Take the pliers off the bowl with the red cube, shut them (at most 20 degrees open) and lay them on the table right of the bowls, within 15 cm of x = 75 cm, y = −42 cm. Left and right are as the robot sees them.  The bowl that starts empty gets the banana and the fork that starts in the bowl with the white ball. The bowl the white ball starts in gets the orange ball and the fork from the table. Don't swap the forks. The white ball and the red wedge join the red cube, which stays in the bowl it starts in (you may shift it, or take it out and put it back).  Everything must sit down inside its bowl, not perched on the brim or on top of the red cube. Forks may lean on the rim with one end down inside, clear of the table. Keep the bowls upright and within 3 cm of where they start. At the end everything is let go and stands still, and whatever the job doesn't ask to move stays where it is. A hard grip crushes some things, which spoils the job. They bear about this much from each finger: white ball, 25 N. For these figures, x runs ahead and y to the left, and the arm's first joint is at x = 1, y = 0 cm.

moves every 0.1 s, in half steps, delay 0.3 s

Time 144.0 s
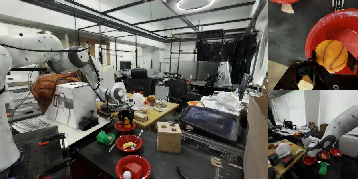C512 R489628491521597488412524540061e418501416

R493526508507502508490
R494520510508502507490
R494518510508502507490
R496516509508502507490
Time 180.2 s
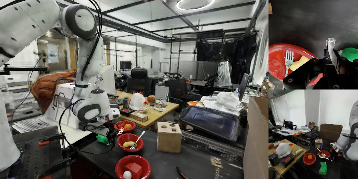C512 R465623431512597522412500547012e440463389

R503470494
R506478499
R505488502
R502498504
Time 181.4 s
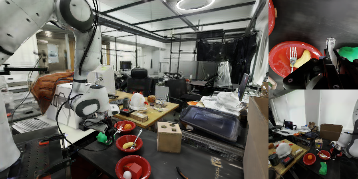C512 R464617428511597521412499547012e438457385

R505504504
R506504506
R507502505
R505502504
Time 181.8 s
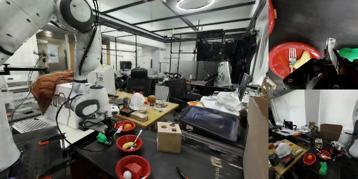C512 R464618428510597521412499547012e439458386

hold
hold
hold
hold
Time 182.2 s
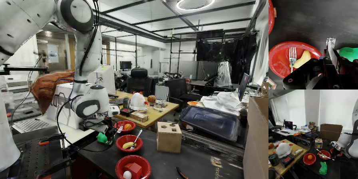C512 R464618428510597521412499547012e439458386

R503486526492500502490
R504474553487500505490
R504462578480500509490
R499450594476500511490
R495444599474500512490
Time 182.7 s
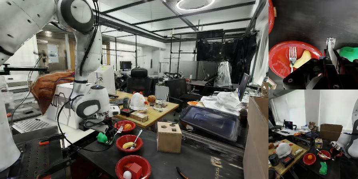C512 R465619429510597520412499547012e438458387

R494448585476504511490
R496454580474504512490
R498462576472506511490
R501470568473506510490
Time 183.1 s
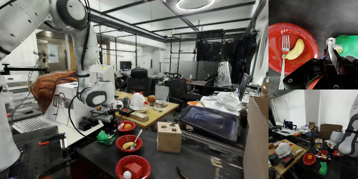C512 R465613445504600509410500544012e426454395

R503474576473506510490
R502484579471504509490
R508494573471504509490
R511500578470502507490
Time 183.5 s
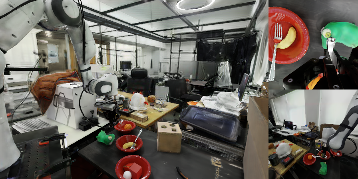C512 R463608456499600499411499545012e418454400

R513502582469502506490
R514504576471502505490
R522532552477504499490
R529562523482504496490
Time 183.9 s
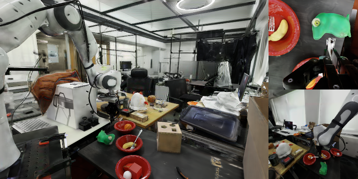C512 R462605468491599488411498545012e416459404

R531582499487504493490
R532582487488504495490
R527568487491504496490
R525552491494504494490
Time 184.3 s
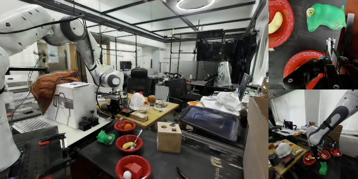C512 R462608476488597481411498545012e418469410

R523538492495504496490
R519530494497502495490
R518524495497502495490
R517522493497502495490
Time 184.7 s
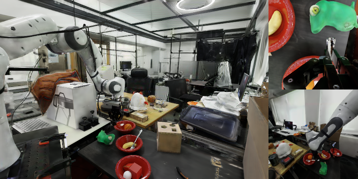C512 R464618474488597478411499545012e419478412

R515522494499502494490
R517522493499502494490
R516524491499502494490
R514518492
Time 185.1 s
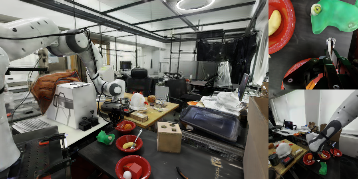C512 R464622474488597477411500545012e420481413

R513512495
R514506497
R514504497
R514504497
